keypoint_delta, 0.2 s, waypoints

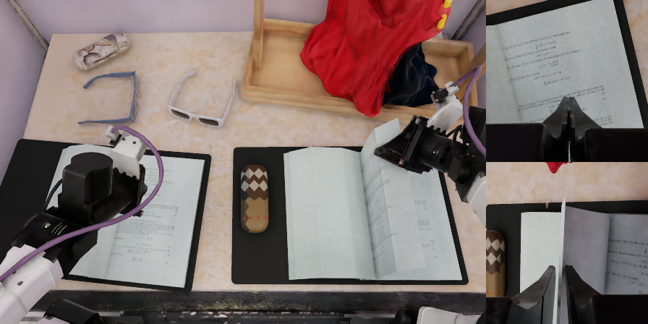R 270 708 345, -45 60 66, 82 57 4, 10. L -225 717 274, 26 66 71, 94 0 -34, 0. Camera 841, -3 91 42, 100 3 0

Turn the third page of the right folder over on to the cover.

R471502497526511511521502507 L500500500
